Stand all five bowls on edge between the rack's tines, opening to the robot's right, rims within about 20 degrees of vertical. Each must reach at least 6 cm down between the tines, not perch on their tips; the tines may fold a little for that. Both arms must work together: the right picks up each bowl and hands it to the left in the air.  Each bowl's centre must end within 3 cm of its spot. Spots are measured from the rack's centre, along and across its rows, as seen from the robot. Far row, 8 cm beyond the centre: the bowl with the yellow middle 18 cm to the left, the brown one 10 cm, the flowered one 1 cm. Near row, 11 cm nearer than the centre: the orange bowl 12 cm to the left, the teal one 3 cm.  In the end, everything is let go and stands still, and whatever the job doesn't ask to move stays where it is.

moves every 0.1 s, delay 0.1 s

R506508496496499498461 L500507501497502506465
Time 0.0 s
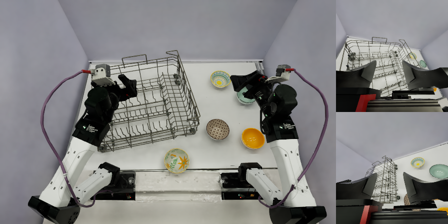C560 R567646373476503597580558518082 L454650372512510599593464492082

R512516492491499497461 L501514503493505511465
R519525486487498495472 L501521504490507517475
R523529482484497493500 L500521503490509520500
R522529478484494492500 L499518502490510521500
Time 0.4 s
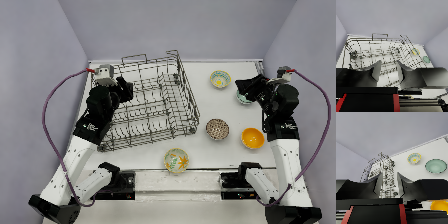C560 R571653372478513597581558511043 L454655372514518597596472491048

R520526475484492492500 L499514500490512522500
R519525475484491492500 L498512498491514522500
R518526475484490492500 L498510497491515521500
R518527475484490493500 L498514497490516521500
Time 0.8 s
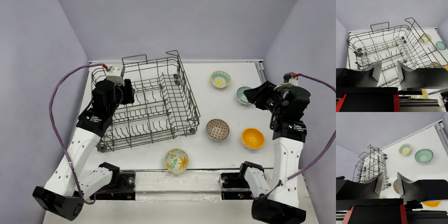C560 R581662366479531593584554501043 L454665373518535592598491484048

R518528474485490493500 L498516496489517520500
R518526474486490493500 L498516495489518519500
R518524474487490493500 L498515494489519519500
R519523474488490493500 L498514493489520518500
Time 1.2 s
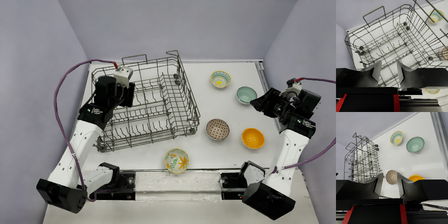C560 R590672360479548585587549494043 L453673373523552583595506470048

R520522474488490494500 L499513492489521517500
R521522474489490494500 L498514491489522515500
R520520474489490494500 L498514490489522514500
R520520475490491494500 L499514490488523513500
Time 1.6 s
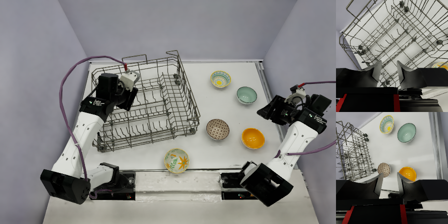C560 R600682353479562576589544489043 L452680371527566570586515452048

R521520475490491495500 L499513490488524512500
R522520476491492494500 L500513489488525511500
R524521476490492493500 L499513488488525509500
R524524477489493493500 L501514487488526508500
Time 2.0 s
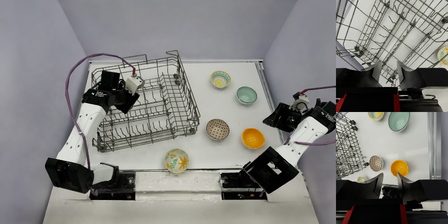C560 R608691347478571567591540488043 L452687369531579553572517433048

R524526477488493493500 L501513487488526507500
R523530478488494494500 L502514487487526507500
R522534479488495494500 L501514487487526506500
R513525484491496496500 L501507490491520503500
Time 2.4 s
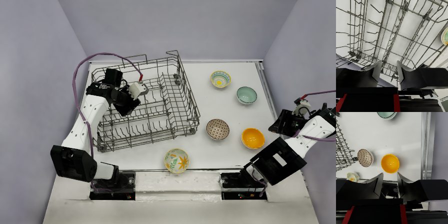C560 R616699341480579558594533488043 L451694366533588534554512417048

R511526487492496496500 L501506490492518503500
R510524491493496496500 L501505490493516502500
R509527491493497497500 L502505492493516503500
R506520493494498499500 L503503494494512501500
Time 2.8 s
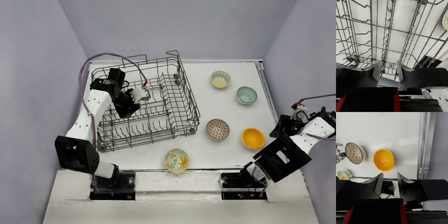C560 R619707338481584551595528488043 L451698364532592520539506408048

R504517495496499498500 L503501495495511501500
R502514498497499499500 L503499496497509501500
R499515498497499499500 L503498496497508501500
R498513499 L503499496497508501500
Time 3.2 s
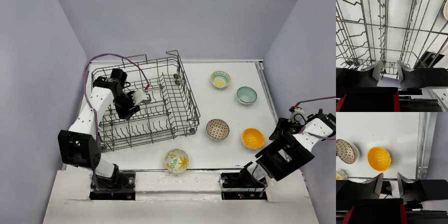C560 R621712337483587547596526487043 L450701363531594513531503405048

R498512499 L503499496497507501500
R497511500498499501500 L503499496497507501500
R497511500 L503498496497506501500
R496511500497499501500 L502498496497506502500
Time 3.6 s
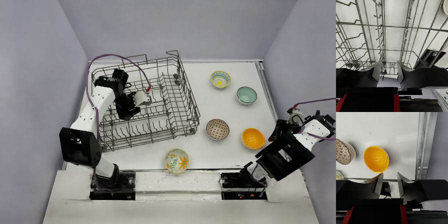C560 R621715336484587546596524487043 L451702362531595510527501404048

R496508499 L502497497498505501500
R496505499 L501495498498504501500
R496503499 L501494498499503500500
R495502499499500503500 L501494498
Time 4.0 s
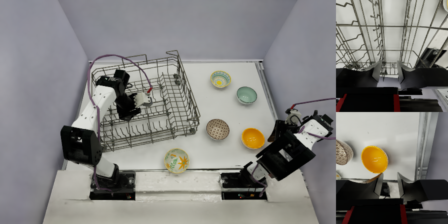C560 R622717337485588545597522488043 L451704362530595507524500403048

R494502499499500503500 L501494498
R494502498499500503500 L501494498
R494502498499500503500 L501495498
R495501499499500503500 L501497498
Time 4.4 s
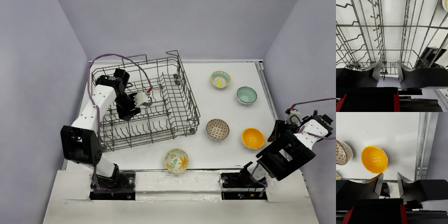C560 R622718337485588545597523488043 L451703362530595507523500403048

R496501499 L501499498
R496500499 L502500499
R497499499
R498499500
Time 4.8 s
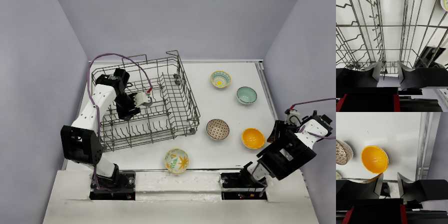C560 R621718336484588544596524488043 L451702361530595505522499402048

hold
hold
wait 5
R496508504 L500511500
R492518508 L500522500
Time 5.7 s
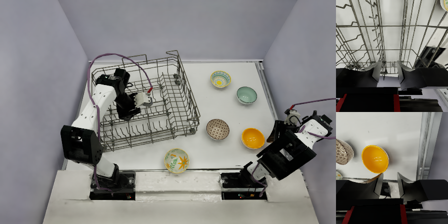C560 R621718336483588544596525488043 L451702362530595505522499402048

R489526511 L500532499
R494526513 L499535498
R501521515502502496500 L500530500
R506515513502502495500 L500521502
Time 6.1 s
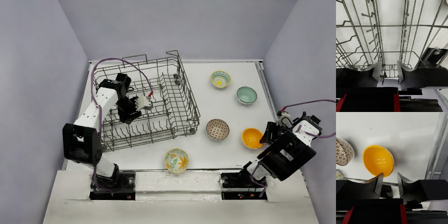C560 R615725338479588542595528489043 L451710361529595504521497402048

R507513512502502496500 L500519502
R508513509501502496500 L500517500
R506513508501502497500 L499518499
R505513507500501497500 L499517497
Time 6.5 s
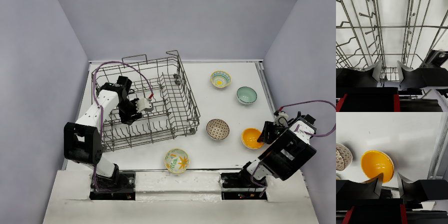C560 R614729340480588543596527489043 L451714362530595506521499402048

R506511507500501497500 L499517497
R506511506500501497500 L499517497
R506511506500501496500 L499517496
R506510504500501496500 L499515496
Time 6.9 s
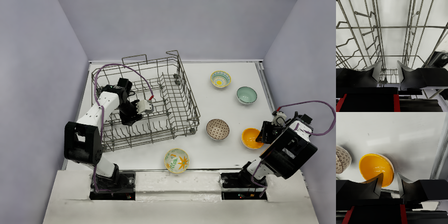C560 R614731342480588544595528488043 L451717362530595507521500402048

R506507503500501496500 L499512496
R508505502500501497500 L499510496
R508504501499501497500 L499509495
R507504501499501497500 L498509494
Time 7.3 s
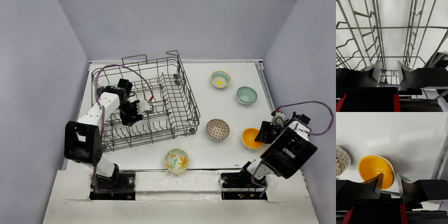C560 R613733343480588544595527489043 L452718363530595507521501402048

R507503501499501497500 L498509494
R507502501500501497500 L498507495
R505502500 L499504498
R503501499
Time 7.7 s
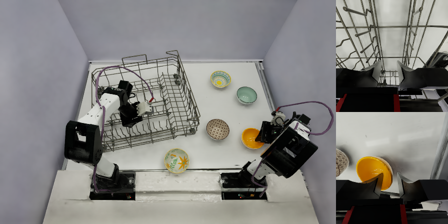C560 R614733343482588544596526488043 L451720361530595506521499402048

R501501499
hold
hold
hold
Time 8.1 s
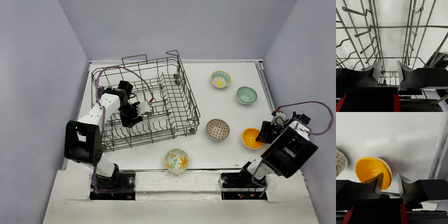C560 R615734343483588544596525488043 L451720361530595506521499402048

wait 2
R500500500500500500460 L500500499500500500535
R500500500500500500460 L500500499500500500535
R500500500500500500471 L500500499500500500526
R499499500500499500493 L499500499499500500506
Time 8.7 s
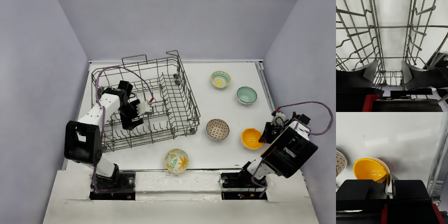C560 R615734343483588544596525487007 L451720361530595506521499402077

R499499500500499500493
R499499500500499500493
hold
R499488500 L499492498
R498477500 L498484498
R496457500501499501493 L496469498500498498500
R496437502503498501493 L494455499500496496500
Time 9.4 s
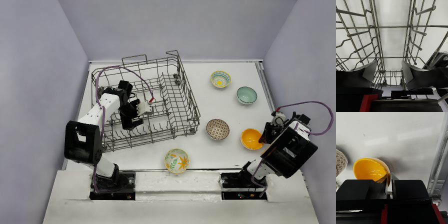C560 R614732342482589542596526487007 L451719361530595505521499402080

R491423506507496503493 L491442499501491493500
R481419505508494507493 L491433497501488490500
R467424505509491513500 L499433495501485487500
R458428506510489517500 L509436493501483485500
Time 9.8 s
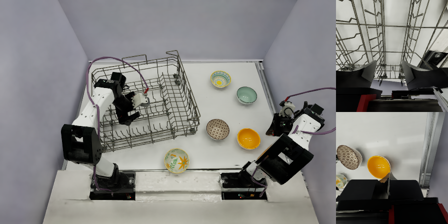C560 R615711345482586548596525491000 L449706363536593508529498404082

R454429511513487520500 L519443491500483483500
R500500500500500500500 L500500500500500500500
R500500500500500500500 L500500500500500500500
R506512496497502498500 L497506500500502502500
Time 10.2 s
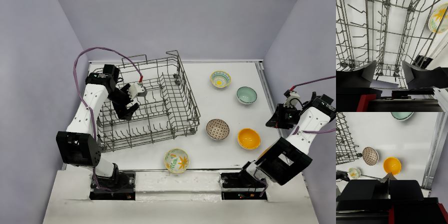C560 R608698347471580552594535500000 L452696363544589512538493408082

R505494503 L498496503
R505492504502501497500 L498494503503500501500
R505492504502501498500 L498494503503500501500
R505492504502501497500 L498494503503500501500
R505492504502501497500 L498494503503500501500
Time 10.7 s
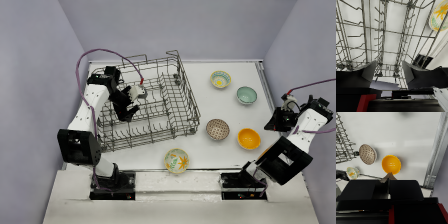C560 R608700346471581550594535498000 L451698362543590510538492408082

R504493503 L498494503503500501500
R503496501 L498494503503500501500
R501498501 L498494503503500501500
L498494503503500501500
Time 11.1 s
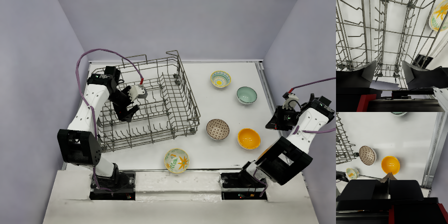C560 R609699347472581551594533498000 L451698362543590510538492408082

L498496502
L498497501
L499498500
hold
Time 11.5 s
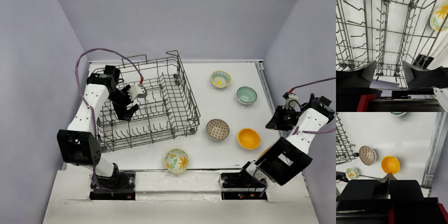C560 R609699347473581551594533498000 L451697363543590512538494408082

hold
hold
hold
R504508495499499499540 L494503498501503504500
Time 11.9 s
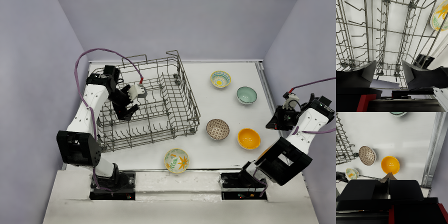C560 R609699347473581552594533498000 L451697363542590512538495407082

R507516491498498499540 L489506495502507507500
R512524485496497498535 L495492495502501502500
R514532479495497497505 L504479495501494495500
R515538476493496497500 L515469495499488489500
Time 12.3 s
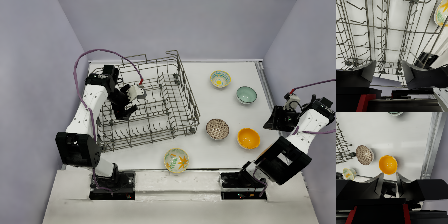C560 R612700346475582552595530498040 L449695363540591515535500406082

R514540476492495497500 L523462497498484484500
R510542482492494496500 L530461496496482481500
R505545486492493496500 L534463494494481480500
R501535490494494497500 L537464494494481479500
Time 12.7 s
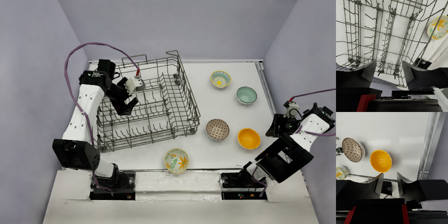C560 R616708341478585547596527497041 L452685365545586524545501411082

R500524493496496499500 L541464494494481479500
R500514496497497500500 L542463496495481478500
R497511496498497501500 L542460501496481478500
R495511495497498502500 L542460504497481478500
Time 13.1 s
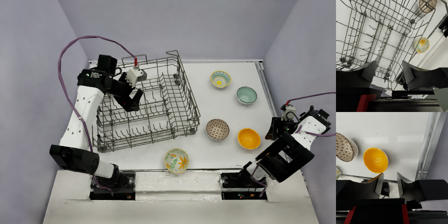C560 R618714339480588544597522499041 L462674363554578532561489422082

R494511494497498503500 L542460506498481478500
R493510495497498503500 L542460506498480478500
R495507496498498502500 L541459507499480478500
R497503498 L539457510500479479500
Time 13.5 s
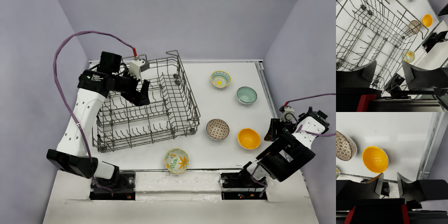C560 R617717338479588542597524499041 L473663363561568540570477433082

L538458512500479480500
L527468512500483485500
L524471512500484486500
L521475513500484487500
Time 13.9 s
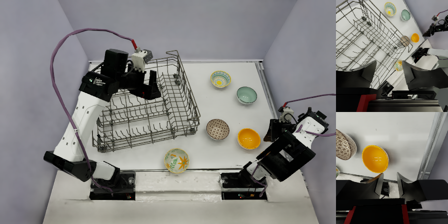C560 R616717338478588542597524500041 L482653364564559549575465444082

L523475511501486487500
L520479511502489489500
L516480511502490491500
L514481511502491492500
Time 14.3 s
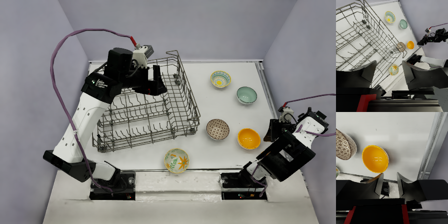C560 R616717338478588542597524500041 L487648364563555555578459453082

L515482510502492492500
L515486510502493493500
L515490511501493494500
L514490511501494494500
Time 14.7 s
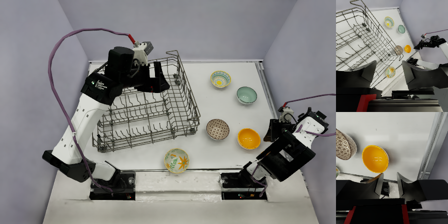C560 R616717338478588542597524500041 L490644364562551559578455457082

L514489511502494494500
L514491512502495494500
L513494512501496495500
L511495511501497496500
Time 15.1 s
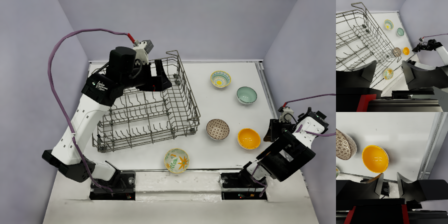C560 R616717338478588542597524500041 L491642364561549562578453459082

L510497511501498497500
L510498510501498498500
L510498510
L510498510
